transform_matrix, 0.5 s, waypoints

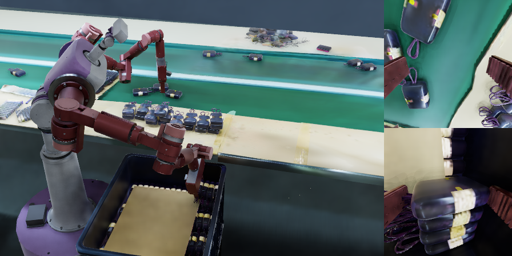R 496 -191 -143, 18 26 -95, 34 89 31, 92. L 381 402 73, 1 0 -100, -1 -100 0, 92. Camera 266 -1612 1173, 11 82 -56, 99 -14 0
right matrix: -0.923 0.340 0.180 0.496 0.378 0.889 0.260 -0.191 -0.071 0.308 -0.949 -0.143; gripper: 0.092
left matrix: 1.000 -0.006 0.007 0.381 -0.006 -1.000 -0.005 0.402 0.007 0.005 -1.000 0.073; gripper: 0.092

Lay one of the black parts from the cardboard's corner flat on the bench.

right matrix: -0.916 0.331 0.225 0.482 0.360 0.927 0.101 -0.229 -0.175 0.174 -0.969 -0.138
